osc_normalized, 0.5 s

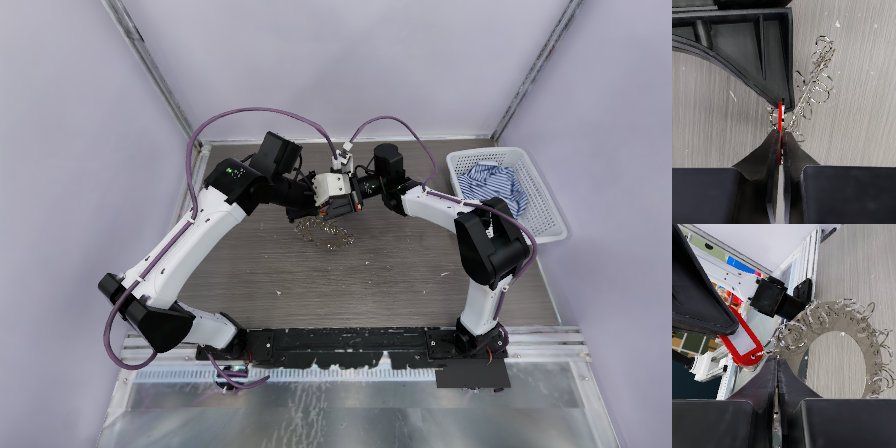R 278 52 221, -31 95 -4, 56 14 -82, 2. L 261 73 266, 24 -61 -75, -97 -14 -20, 3. Camera -112 15 856, 49 2 -87, 0 -100 -3

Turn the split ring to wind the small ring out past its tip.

[-0.004, 0.001, 0.003, 0.000, 0.000, 0.000, 1.00, 0.001, 0.026, 0.004, 0.000, 0.000, 0.000, 1.00]
